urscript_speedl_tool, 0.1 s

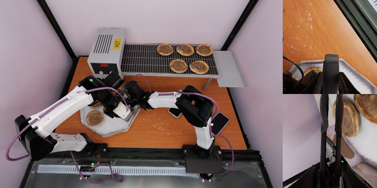R -172 728 344, -88 43 -17, 46 87 -20, 27. L -91 652 278, 44 88 -16, -56 12 -82, 17. Camera 851, -1 85 52, 100 2 0

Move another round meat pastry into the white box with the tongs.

speedl(in_tool([0.000, 0.000, 0.000, 0.00, 0.00, 0.00]), a=5) # right
rq_move(193) # right
speedl(in_tool([0.001, 0.004, -0.003, 0.00, 0.00, 0.00]), a=5) # left
rq_move(223) # left
